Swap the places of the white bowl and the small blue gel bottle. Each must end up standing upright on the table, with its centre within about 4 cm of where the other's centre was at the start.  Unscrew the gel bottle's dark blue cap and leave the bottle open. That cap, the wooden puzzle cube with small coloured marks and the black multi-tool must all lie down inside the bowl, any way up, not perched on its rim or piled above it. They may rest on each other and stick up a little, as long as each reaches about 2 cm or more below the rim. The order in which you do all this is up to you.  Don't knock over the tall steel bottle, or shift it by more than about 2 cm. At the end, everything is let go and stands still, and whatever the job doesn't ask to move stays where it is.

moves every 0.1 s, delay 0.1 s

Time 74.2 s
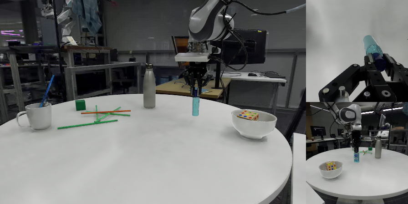C514 R547544458500600500418500557023e608417376

R465499491
R464500492
R459501491
R454502489
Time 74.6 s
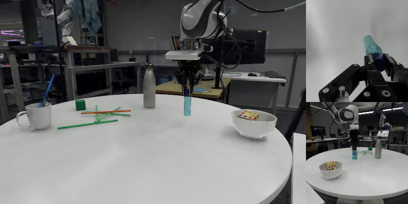C514 R537542453500600501418499557023e605417375

R452504488
R462505493
R463509495
R465511497
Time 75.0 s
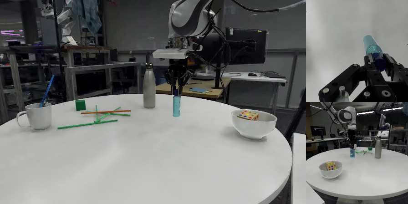C514 R525542446499600500418499557023e601418375

R468512498
R472516499
R477518502
R482519504
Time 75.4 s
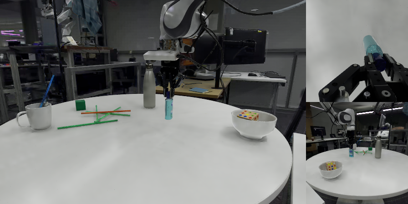C514 R517544442499600499418499558023e598420376

R484518505
R485516506
R487513507
R489512508
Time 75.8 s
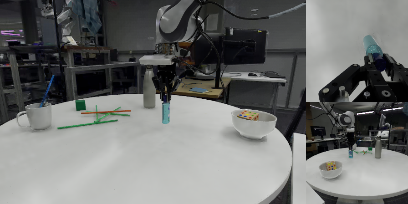C514 R514547441500600498418501558023e595423377

R491513509
R492515509
R492516509
R492514509
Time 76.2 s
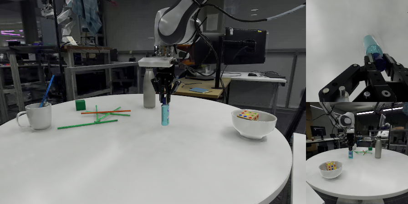C514 R513549441500600498418502558023e594423378

R492511509
R492509509
R492507510
R493506508
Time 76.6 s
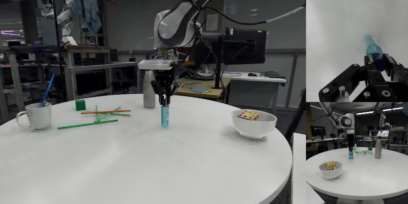C514 R513551441501600499418501558023e593425379

R495505505
R497503503
hold
hold
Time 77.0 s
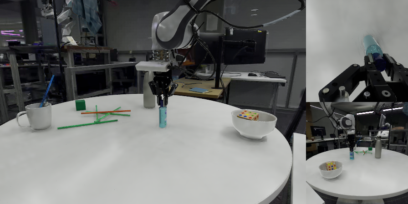C514 R511552443501600501419500558023e592426380

R502501499
R503501499
R502501499
R502501499
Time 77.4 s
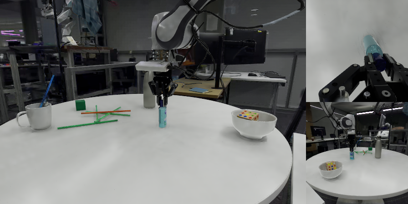C514 R511552443501600501419500558023e592426380

R502501498
R502501498
R502501498
R502501498
R502501498
R502501498
R502501499
R502501499
R502501499
R502501499500479500490
R502501499500459500490
R502501499499444500490
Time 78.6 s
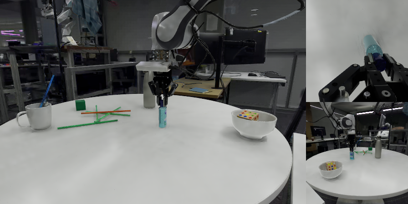C514 R511552443501600501413500550023e592426381

R502501499499437500490
R502501500499434500490
R501501500500433500490
R500501500500433500490
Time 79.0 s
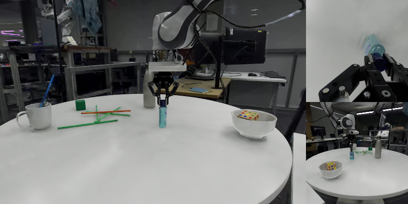C514 R511552443501600501400501498023e594426383

R500501500500432500490
R499501500499432500490
R500501500499432500490
R501498501499452500490
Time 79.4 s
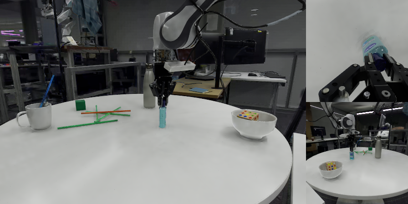C514 R511552443500600501424501435023e596426385

R501494501499472499490
R501491501500486499490
R501488501500493499490
R501483502500495499490
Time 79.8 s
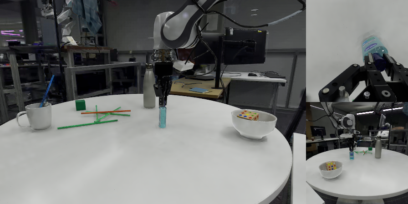C514 R511552443499600500454500411023e598426387

R501478503500497499490
R501468503
R501460503
R501465501
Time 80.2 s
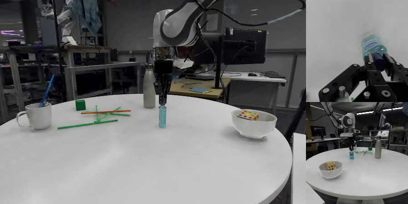C514 R511549443500600500456500410023e599426386

R501473500
R501482499
R500487498
R500489498
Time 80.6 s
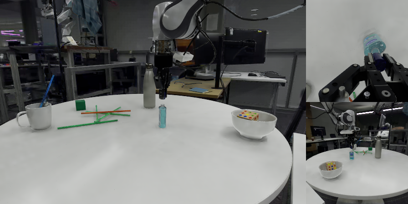C514 R511544443500600502456502410023e600424384

R500490499
R500491500
R500495501
R500498501
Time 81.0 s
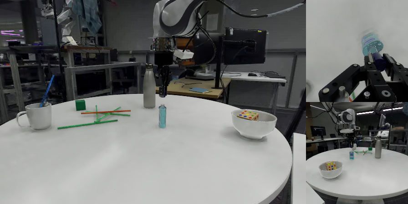C514 R511541443500600500457500410023e600423383

hold
R500502501
R500502501
R500502501
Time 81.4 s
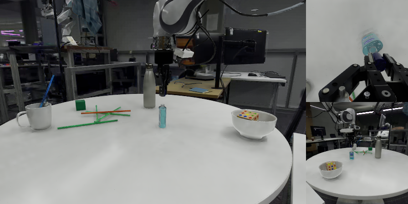C514 R511541443500600500457500410023e601423383

hold
R499502500
R499502499
R499502499
R499502499
R499502499
R499502499
R499502500
hold
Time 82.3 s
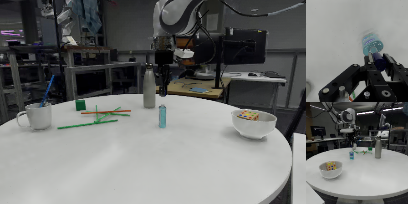C514 R511541443500600500457500410023e601423383

hold
hold
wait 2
R513498497500497500490
R528496493500495500490
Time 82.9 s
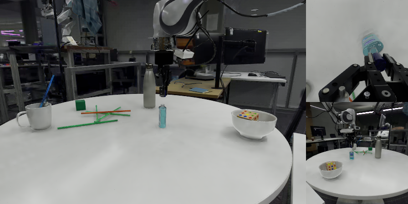C514 R512541443500600500457500410023e601423383

R530496493501495500490
R541492491501494501490
R547489488502493501490
R554488486502492501490
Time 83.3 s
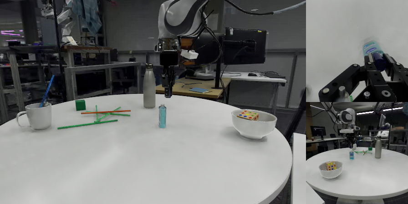C514 R517542442501600499462499408023e602421381

R557487484502491500490
R559488482502491500490
R558488482503491500490
R558489482503491500490
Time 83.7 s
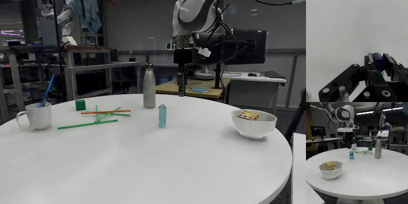C514 R532540440500600498471498404023e609415373

R558489482503491500490
R558490482503491500490
R559490483503491500490
R559490484503491500490
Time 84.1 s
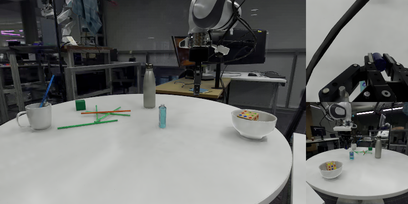C514 R546538436500600497480497402023e615411363

R559490485504491500490
R559490485504491500490
R558491485504491500490
R558491485504492500490
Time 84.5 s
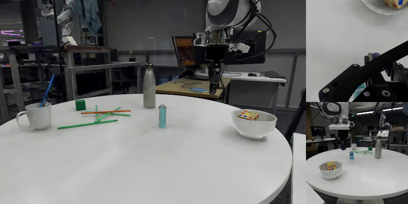C514 R561536433500600497490497401023e619408352

R558491485503492500490
R558491485503492500490
R555492485503492499490
R555492483502492499490
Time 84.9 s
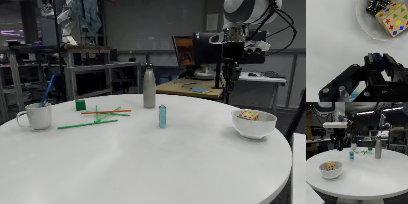C514 R573535430499600498497498400023e624407343

R555493482502491499490
R555498482502492499490
R555504483502492499490
R546517485502493498490
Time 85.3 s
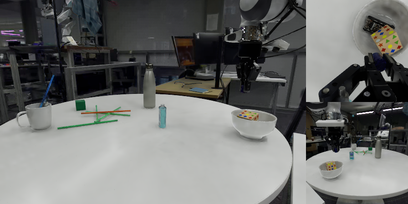C514 R588534427498600499507499400023e629407334

R538527488502495498490
R527538493502496497490
R519544496502498497490
R514543500502498497490
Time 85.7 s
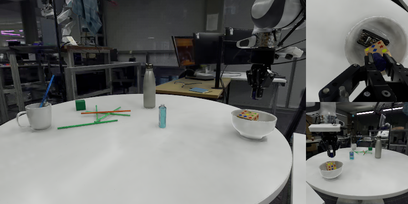C514 R597541423497600499511499401023e630408333

R511540501501499497490
R509535502501499497490
R508530502501499497490
R507525502501498498490
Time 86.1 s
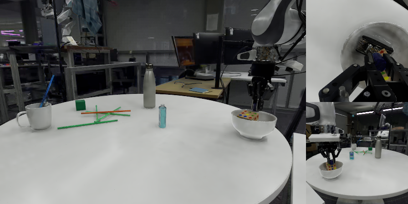C514 R598551423498600500511500401023e627407343

R507520502
R507514501
R506511501
R506510502
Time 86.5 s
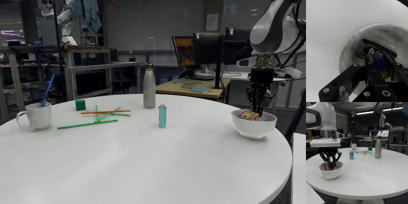C514 R598557423498600499512500401023e625407349

R506511502
R506512501
R506512501
R506510501
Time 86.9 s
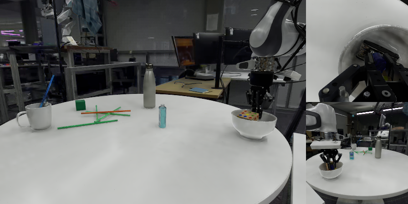C514 R598559423498600500512500401023e625407352

R506507501
R506504501501499498514
R505502501501499498514
R505501502501499498514
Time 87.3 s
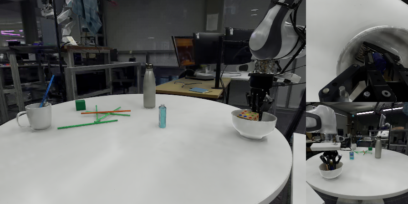C514 R598561423498600499512499401026e624408354

R505501502501500498507
R504501501
R502501500
hold
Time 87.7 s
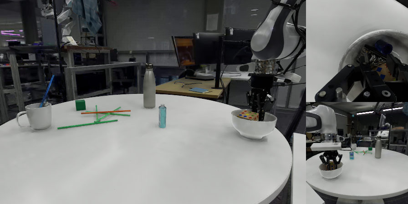C514 R600561424499600500513500401036e624408355

R499501498
hold
hold
hold
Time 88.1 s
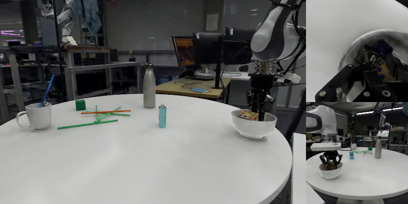C514 R600561424500600500512500401036e624408355

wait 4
R500485500
R500471500
R498452499500499500508
R497436498500499501508
R492430496500500501526
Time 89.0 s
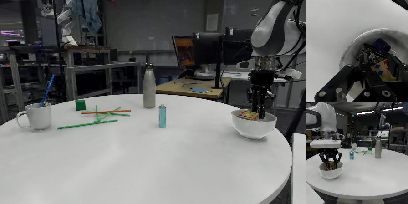C514 R600558424500600500512500401037e625407351

R488431492501500501520
R483441488500500501540
R479452485500499502533
R482468487499499502525
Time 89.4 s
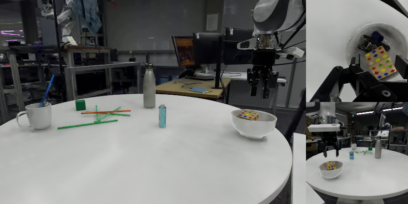C514 R599540424501600501512501401063e630408332

R486481489498500502516
R489489492498500502508
R490493493497500502500
R490494493497500502500
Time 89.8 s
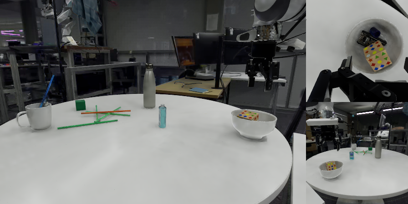C514 R597534422501600503512502401088e632409324

R490494493497499502500
R490494495498500502500
R492495497
R495497499
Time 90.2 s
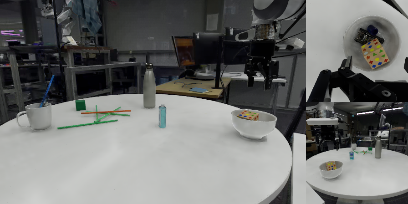C514 R595533421501600501513500401088e633409324

R498499499
R500500500
hold
hold
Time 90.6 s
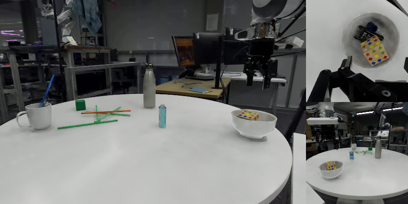C514 R594532421500600500512500401088e633409324

hold
hold
hold
hold
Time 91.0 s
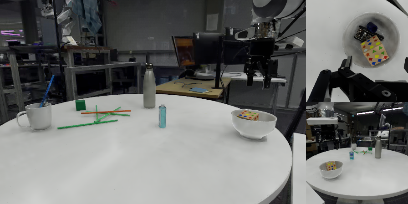C514 R594532421500600500512500401088e633409324

hold
hold
hold
hold
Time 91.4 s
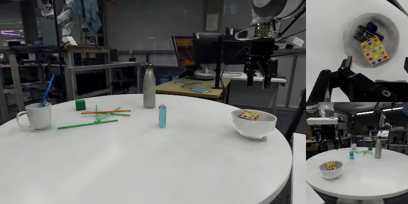C514 R594532421500600500512500401088e633409324

hold
hold
hold
hold
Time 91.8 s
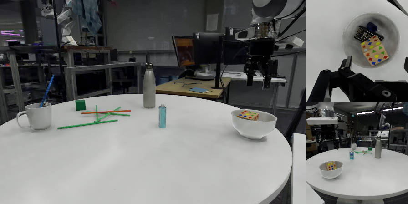C514 R594532421500600500512500401088e633409324

hold
hold
hold
hold
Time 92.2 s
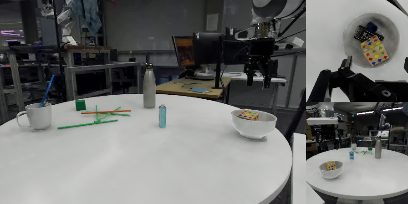C514 R594532421500600500512500401088e633409324

done
